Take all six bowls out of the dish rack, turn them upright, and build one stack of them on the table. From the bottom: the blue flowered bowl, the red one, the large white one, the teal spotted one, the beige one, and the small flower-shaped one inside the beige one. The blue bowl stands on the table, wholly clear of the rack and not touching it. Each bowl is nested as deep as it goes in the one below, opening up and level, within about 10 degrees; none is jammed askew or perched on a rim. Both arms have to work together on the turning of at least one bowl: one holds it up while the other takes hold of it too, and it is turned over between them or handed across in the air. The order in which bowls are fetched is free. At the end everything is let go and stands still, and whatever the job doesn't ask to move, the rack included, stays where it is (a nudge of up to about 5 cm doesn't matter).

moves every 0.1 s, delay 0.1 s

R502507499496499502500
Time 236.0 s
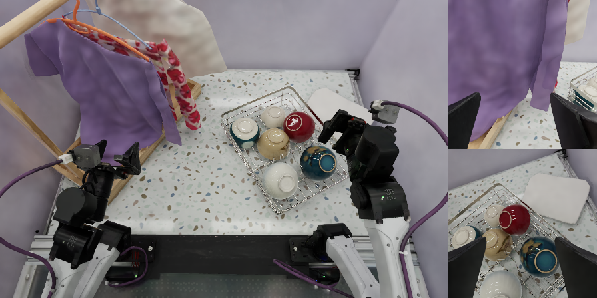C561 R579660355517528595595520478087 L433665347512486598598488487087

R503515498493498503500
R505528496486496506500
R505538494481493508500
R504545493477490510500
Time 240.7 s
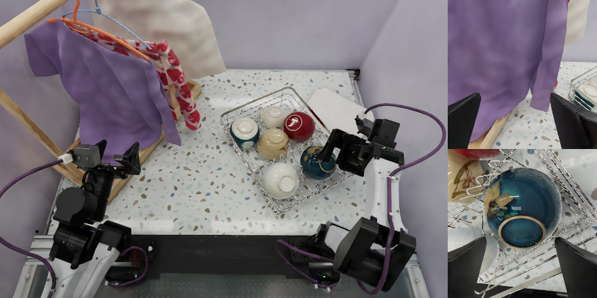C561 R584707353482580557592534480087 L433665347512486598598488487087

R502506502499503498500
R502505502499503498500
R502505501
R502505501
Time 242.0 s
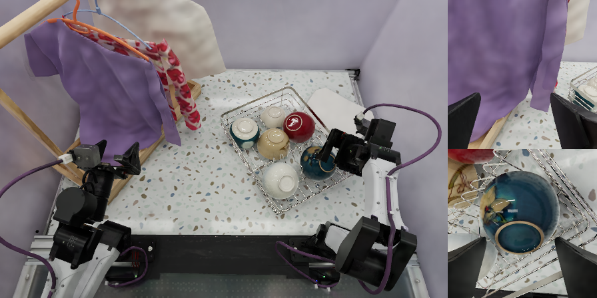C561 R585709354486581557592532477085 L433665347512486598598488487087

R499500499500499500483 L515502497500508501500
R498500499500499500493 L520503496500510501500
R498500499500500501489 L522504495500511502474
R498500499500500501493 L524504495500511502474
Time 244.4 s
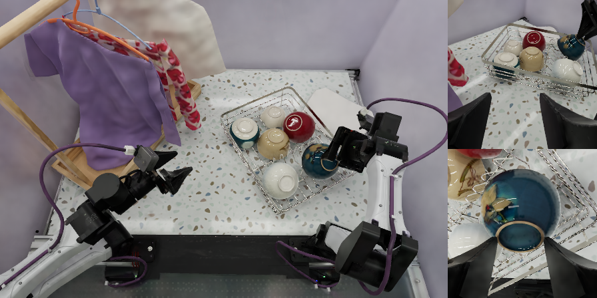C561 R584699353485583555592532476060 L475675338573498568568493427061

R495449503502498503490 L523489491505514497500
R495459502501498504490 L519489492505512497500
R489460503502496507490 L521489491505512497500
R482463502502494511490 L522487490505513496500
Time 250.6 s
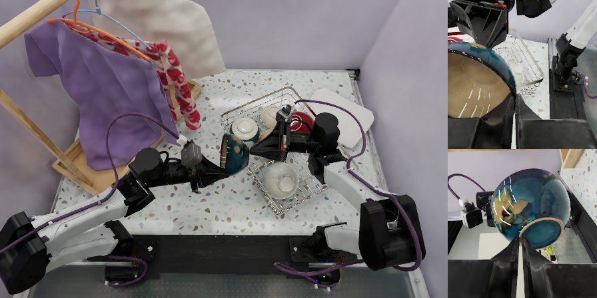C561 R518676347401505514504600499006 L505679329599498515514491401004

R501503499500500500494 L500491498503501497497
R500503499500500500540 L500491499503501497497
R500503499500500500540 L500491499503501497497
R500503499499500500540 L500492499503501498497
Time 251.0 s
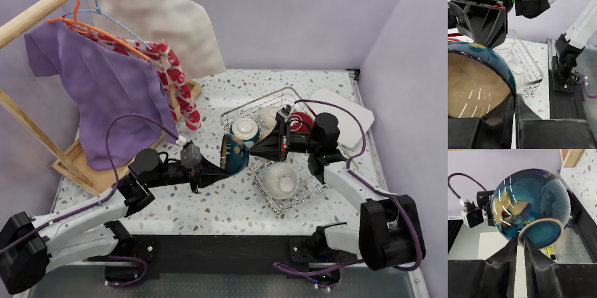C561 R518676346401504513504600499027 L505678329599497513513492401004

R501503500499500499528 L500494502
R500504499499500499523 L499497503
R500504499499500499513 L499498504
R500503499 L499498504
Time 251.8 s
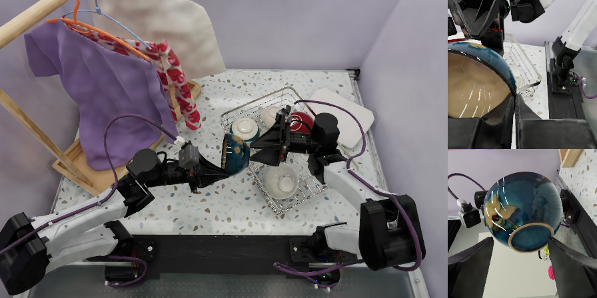C561 R518677346401505513505600499071 L504677328599495512511494401004

R517500501500500498511 L495508499502500510497
R525500502500500496500 L492512498502502515497
R524502507501501488500 L488517496503503522497
R519501512502502482500 L486522495503504526497
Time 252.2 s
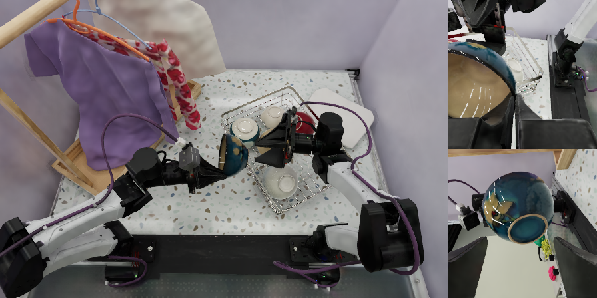C561 R523679348402509517508600497084 L503678328599502512512498401004

R515504513502502477500 L484529490503506530497
R515516513499504474500 L482535487502507532497
R517527515495506472500 L480539486501507534497
R518527516495507471500 L479540486501507534497
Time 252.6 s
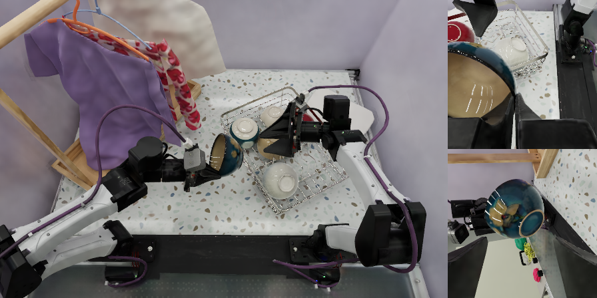C561 R527677353406526521528596503084 L499681328597523511510507401004

R518522518497507470500 L478541485501507535497
R519518519499508470500 L478542485501507535497
R518517520499508470500 L476541484501507535497
R518517521499508470500 L475538485502507535497
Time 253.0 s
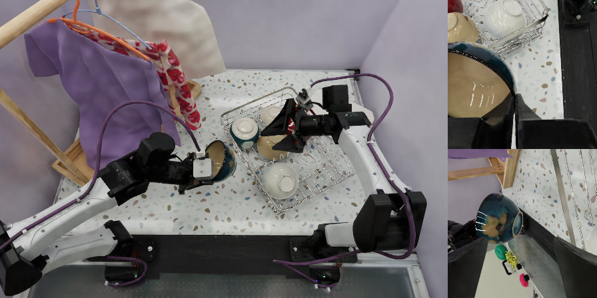C561 R532682359419552527553585498084 L494688326587548509502514401003

R517516522499507470500 L474536486502506535497
R518515524500508470500 L473534487502506535497
R519514524500508471500 L472534487502505535497
R519513525501509471500 L470533487502505535497
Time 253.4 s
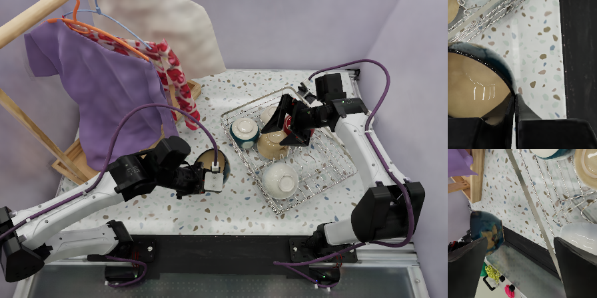C561 R537686364438572531574567494084 L489695324571570508492519402003

R520512526501509471500 L469532487502505535497
R520512526502509470500 L467531488502504536497
R520511527502509470500 L466530489503504536497
R521510527502510470500 L465529488503504536497
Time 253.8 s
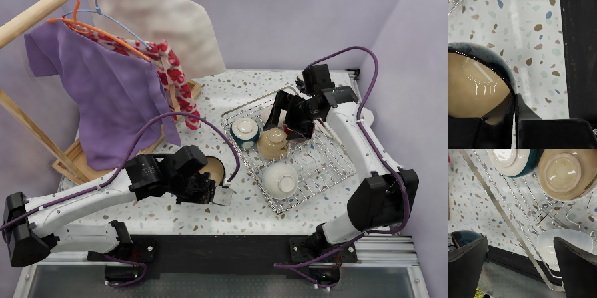C561 R541690370462586534589544489084 L485702322551586508481521404003

R521509527502510470500 L463527489503503536497
R522508527502511470500 L463525489503503535497
R523508527503511470500 L464522492503502532497
R523507527503512470500 L464520492503501529497
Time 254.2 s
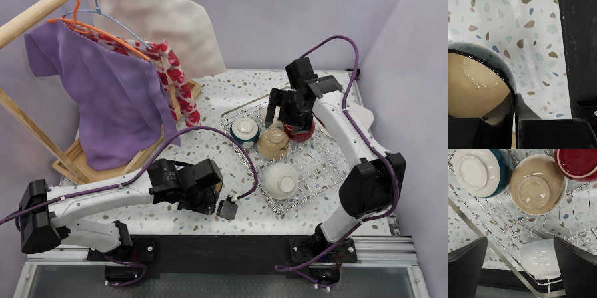C561 R545694376488593536597518486084 L481709320530595510471519406003

R523507526504512470500 L467516494502500525497
R523505527504512470500 L468514494501499522497
R523504526505512470500 L470513494500498519497
R523503525505512472500 L470512494499498517497
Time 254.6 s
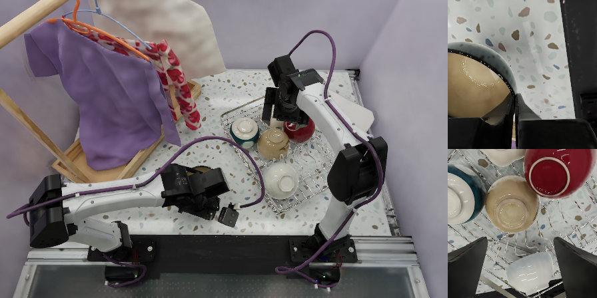C561 R549697383516592536598491480084 L479713319520597513467519408003

R519500519505510478500 L471511493499498516497
R517499516505509481500 L471511493498498516497
R515497515505508483500 L471511493498498516497
R513497515505508484500 L471511492498498516497
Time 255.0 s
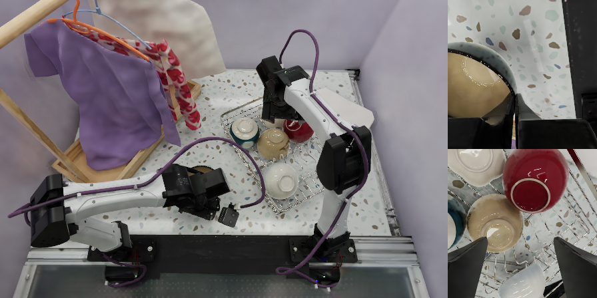C561 R553700387536586536593472475084 L479713320519597514467520408003

R509497512504506488500 L471511492498498516497
R509498510504506489500 L471511492498498516497
R508498509504505490500 L472510492498498515497
R507497511504505491500 L473507493498499513497
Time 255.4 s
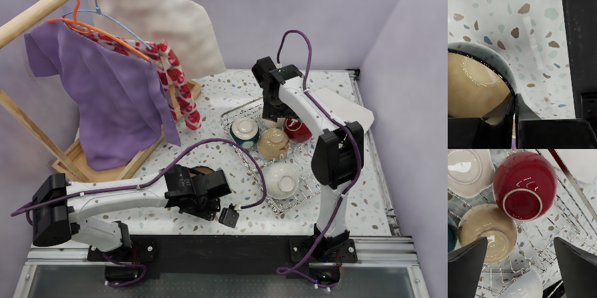C561 R555700389545582535589463472084 L478714319516598514467519408003

R506499510504504492500 L477504494498499511497
R506500509504504493500 L482502495498500508497
R505499507504504495500 L488501496499500505497
R504499507504503496500 L493500497499500503497
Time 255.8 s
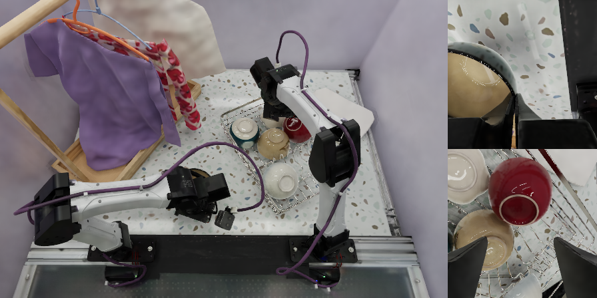C561 R557701390549580535587459471084 L473715318507599514466515407003

R504500507504503496500 L496500499
R503500507504503496500
R503500506503503496500
R503500506503503497500
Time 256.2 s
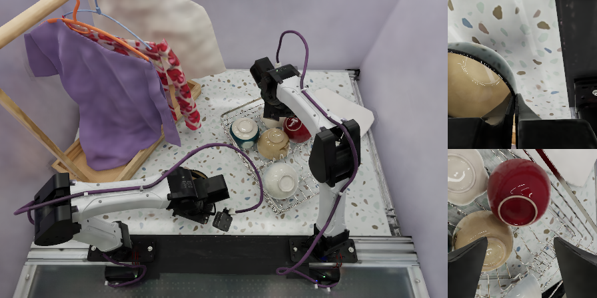C561 R557701391550579535586459471084 L471715318505599513466514407003

R502500506503503497500
R500498505503502498500
R500496504503501499500
R499496503
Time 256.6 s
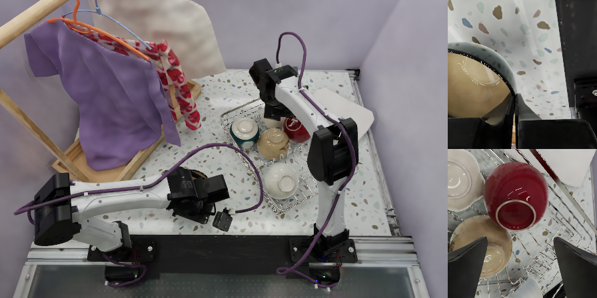C561 R558702391553577535584456468084 L471715318505599513466514407003

R498497502
R498497501
R498498501
hold
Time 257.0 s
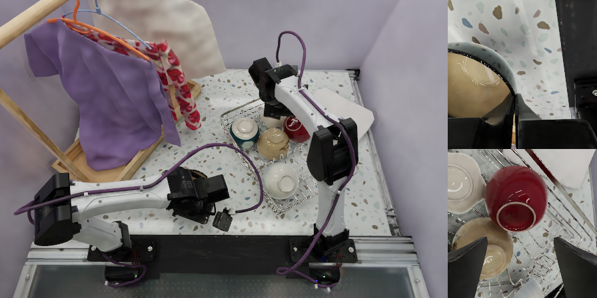C561 R558701392554576536584456467084 L471715318505599513466514407003

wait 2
R501503500 L502503499499501496497
R503507501 L503506499497502493497
R505514503500500501500 L503512499495503487497
R508519502500500501500 L505515500494503484497
R508520500 L508513500494503484497
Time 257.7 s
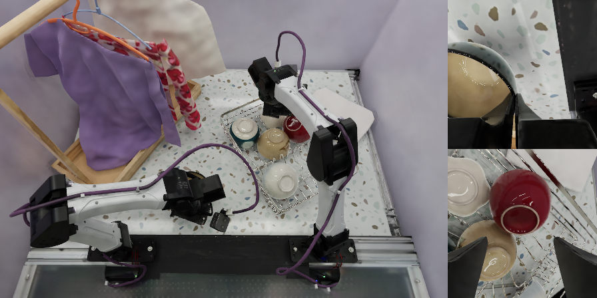C561 R557702393553576538584458466084 L470718317509599510466513407003

R509517500 L513511500496503487497
R510512502 L516509500497503490497
R510512501 L515509500499503492497
R509510499 L512507501499502493497
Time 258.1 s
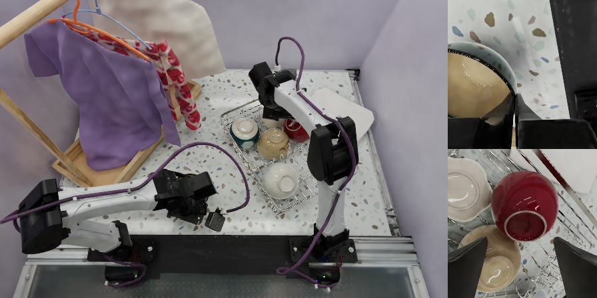C561 R558707394553576538584458466084 L470722317516598507466512407003

R509510498 L510507501499501494497
R509511498 L510507501499501495497
R510511497 L510506501499501495497
R510510497 L510505501499501495497
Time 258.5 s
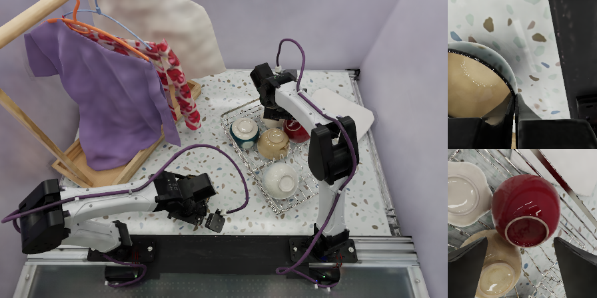C561 R559708395553576539584459466084 L470724317518598507465513407003

R509509496 L509504501499501496497
R507508495497499501500 L509503501499501496497
R507507495497499501500 L508502501499501496497
R506506494497499501500 L508502500499501497497
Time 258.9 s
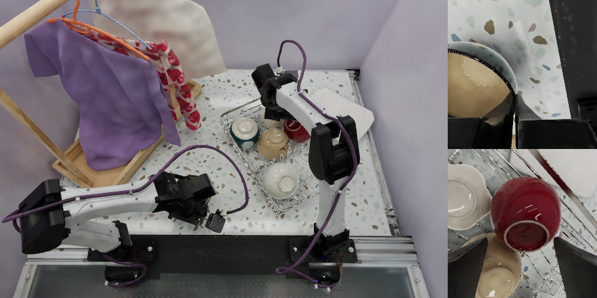C561 R560710396553575539584459466084 L471725317519598507465513407003

R506504494497499501500 L507502500499501497497
R506504494497499501500 L506502500499500497497
R505502495 L505502500
R502498497 L503502500
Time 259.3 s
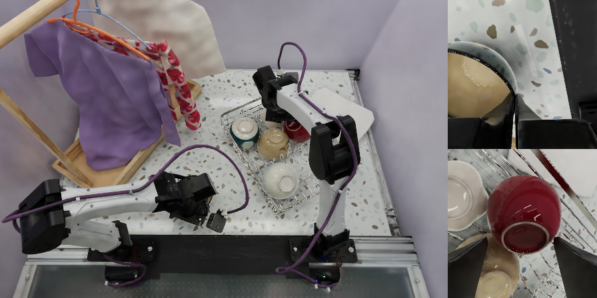C561 R561712395553576537584457467084 L472725317521597507465514407003

R499496499
R498495499
R498497500
hold
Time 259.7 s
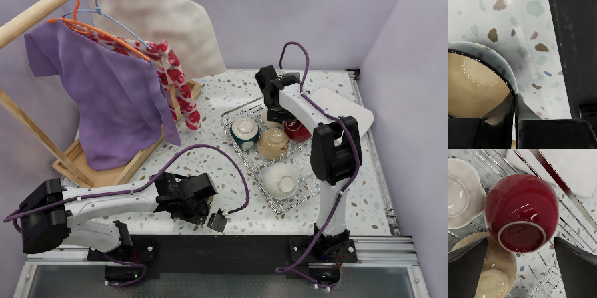C561 R562711395552577538585459467084 L473726317522597506465514407003

R499502500
R499502500
R500502500
R500502500
R500502500
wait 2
R499502500
hold
R500502500500500500485 L499500500500500500516
R501502500500500500485 L499500500500500500516
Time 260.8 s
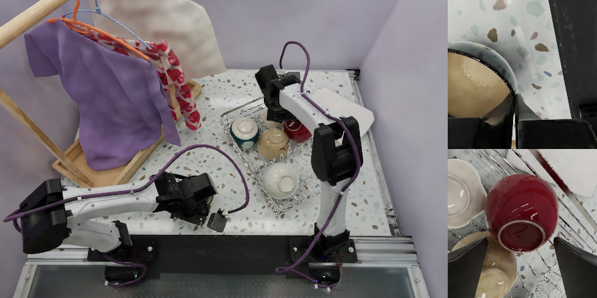C561 R561710395552577538585459467082 L473726317522597506465514407004

R501503500500500500483 L499500500500500500514
R501504500500500500493
R501503500500500500489 L498499499
R501502500500500500493 L497497499
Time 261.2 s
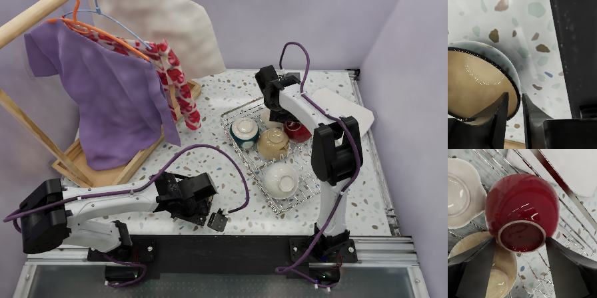C561 R561711395552577538585459468063 L473726318523597506466514407018

R501502500500501500489 L496489499
R500502501500501501492 L495481498
R500503501500501501460 L496473498499500499500
R500502501500501501460 L498468499499500497500
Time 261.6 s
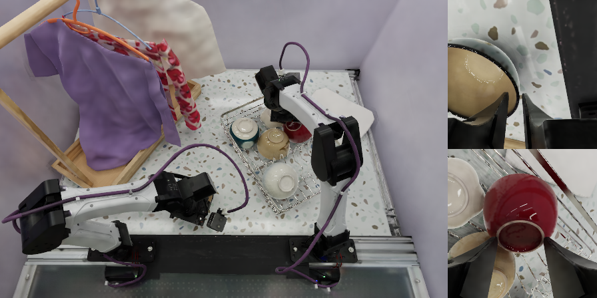C561 R562711394552577538585458468060 L472724317522597506466514407018

R500502500500501501460 L501470500498499494500
R500502500 L502475498497498492500
R499501500 L505479497495498489540
R499500500 L509480497494498487540
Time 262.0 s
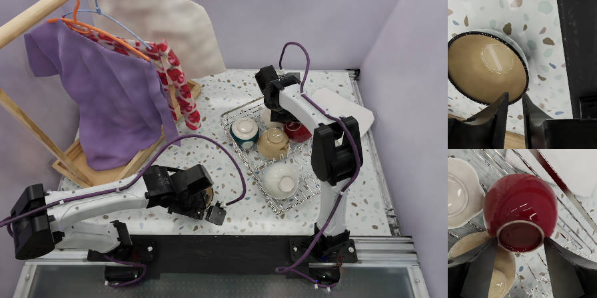C561 R562711394552577538585458468059 L473717319528596508470517406024

R498499500 L513479498494498485530
R498498499 L517479498494498483500
R497496499 L520477498495499481500
R496494498 L523476500495498480500
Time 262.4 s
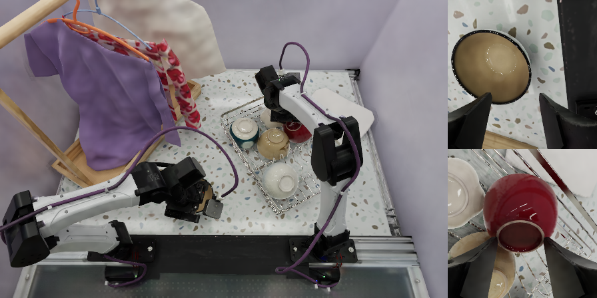C561 R562711394552577538585458468059 L474713320538592506475516404060

R495481498 L524475500496498479500
R495469498 L524476500495498480500
R495454499 L523477500495498480500
R497446497500499500490 L521478499495498481500
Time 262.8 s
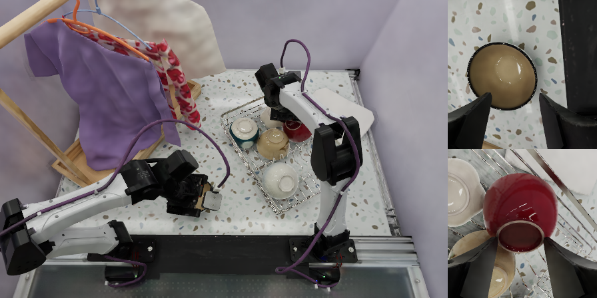C561 R561708395551578537585460466059 L478708321551586506482518403060

R500452495 L519481498496499483500
R501456490498498500490 L519482498496499483500
R499459486496497503490 L519483498495499483500
R496462483496495508490 L519483498494498482500
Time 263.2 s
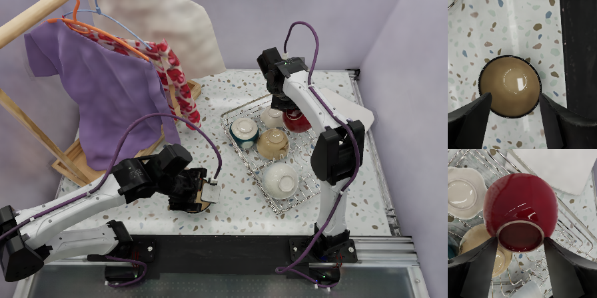C561 R559695395548579539587464466059 L482704323562578507487518403060

R493465481497494512490 L519482498494498481500
R491475476497493517490 L520481498494498480500
R490474473499492521490 L521480498494498480500
R489471471502491525490 L521479499495498479500
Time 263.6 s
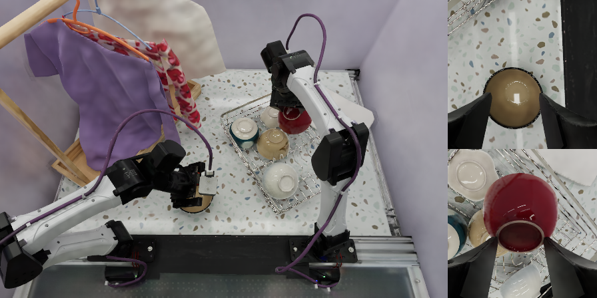C561 R556691391536587535592474470059 L485700324572569507494517402060

R486472472503490527490 L521478499495499479500
R482476477504489528490 L520478499495499479500
R478480480504489528490 L521476500495499479500
R476483482505489529490 L521476500495499479500
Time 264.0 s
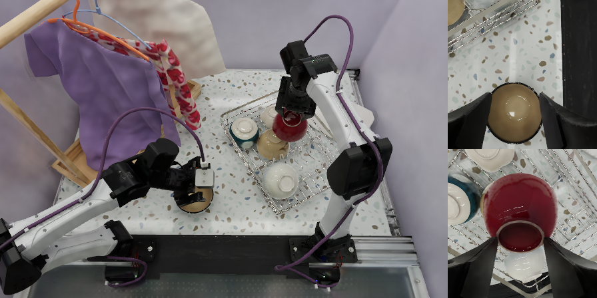C561 R554687382511593534597498474059 L489696325582557509502514401060

R475482482505489530490 L521475500496499479500
R474479482506489531490 L520474500496499479500
R474476483507488531490 L520473500497499479500
R472476483508488531490 L519473501497498479500
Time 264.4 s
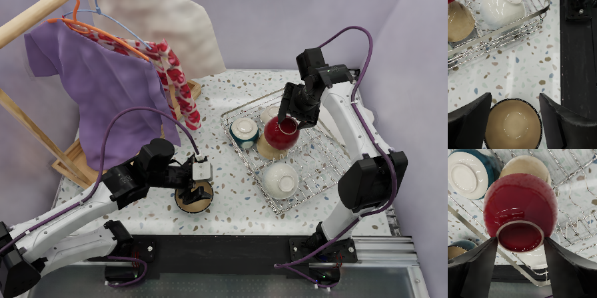C561 R550688375486594532595522478059 L493692326589544511508509401060

R471476482508488532490 L518473501497498479500
R471475482508488532490 L518472501497498478500
R470474482508487533490 L518471501497499478500
R470473482508487534490 L518470501498499478500
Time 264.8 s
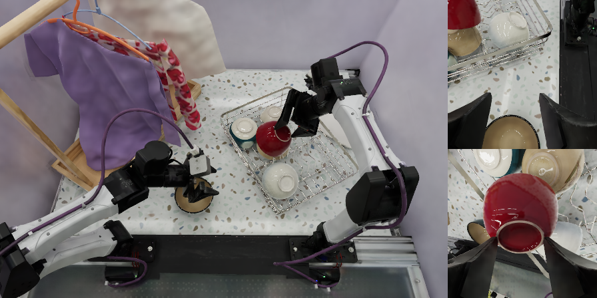C561 R546687369461587530587546481059 L497688328594531514514504401060

R470472481509487534490 L517468501498499478500
R470471480509487535490 L517470501498499479500
R470469479509487535490 L516472501498498480500
R470467479509487536490 L515476502498498482500
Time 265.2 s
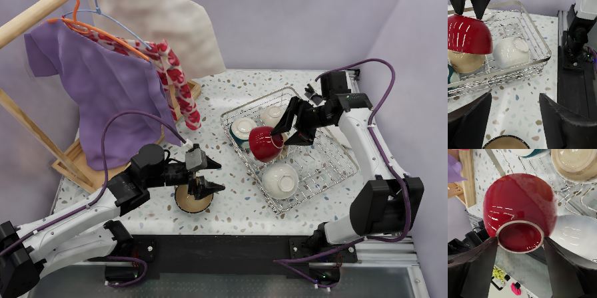C561 R541687363438573527573567485059 L501683329597515517518499402060

R471467478509487537490 L513478501499498484500
R472466477508488537490 L510481500499499487500
R473465476508488538490 L508484499500500490500
R474462476508488538490 L506489499500500493500
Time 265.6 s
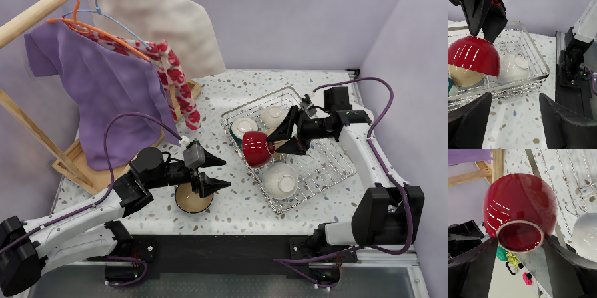C561 R535687357419554524553584488059 L504678330598504520520495402060

R476461476509487538490 L505493498500501495500
R477460477509487536490 L504496497500501497500
R478460477509487534490 L503498497
R479460480510487528490 L503499497
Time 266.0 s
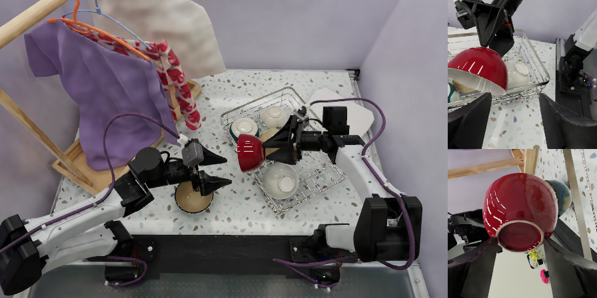C561 R529687352407529523526596488059 L505676331598500520520495402060

R478461481511487523490 L503499497
R479463483512488517490 L502499498
R481468485512490512490
R485474490510492507490
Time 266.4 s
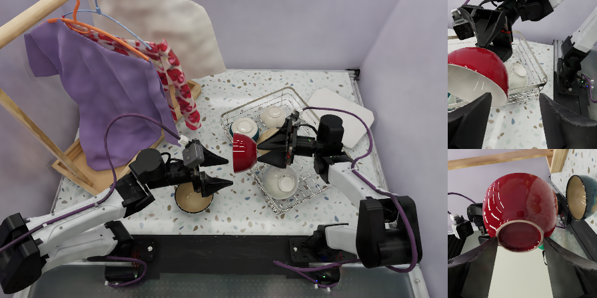C561 R524682349402510519508599491059 L505676330598499519519494402060

R488482493508494504490
R489488494506495503490
R488491496505496502490
R489492497505497502490
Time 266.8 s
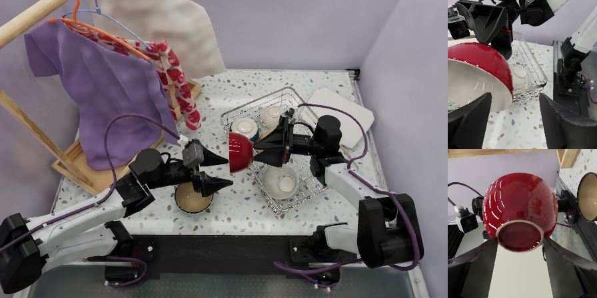C561 R520679347401505515504600494059 L506676330598498519519494402060

R490493499505499501490
R491493500505499501490
R493493500505500501490
R494493500505499501490
